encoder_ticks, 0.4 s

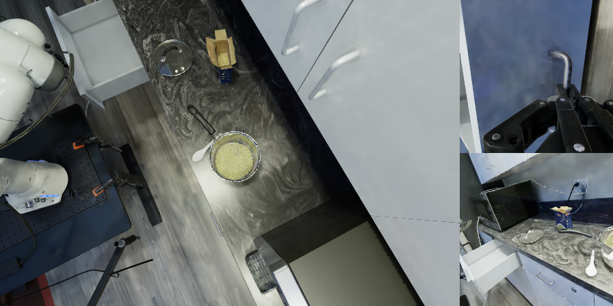R joints 24 77 59 -117 -120 85 55, 220 518 -128, 73 -2 -68, -68 1 -73, 9. Camera 577 -409 897, 10 18 -98, 88 -48 0
2326,2930,2724,721,683,3011,2678,9

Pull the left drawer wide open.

2328,2943,2736,727,692,3015,2680,30
